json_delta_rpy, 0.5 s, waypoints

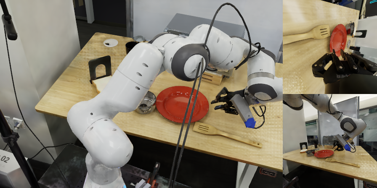R 527 -270 95, 11 74 -66, 12 65 75, 28. Camera -472 -346 1034, 67 29 -68, 40 -92 0

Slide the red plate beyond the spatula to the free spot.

{"arm": {"position": {"x": 5.4, "y": -0.5, "z": -33.1}, "rotation": {"roll": 1.4, "pitch": -1.3, "yaw": 0.2}}}
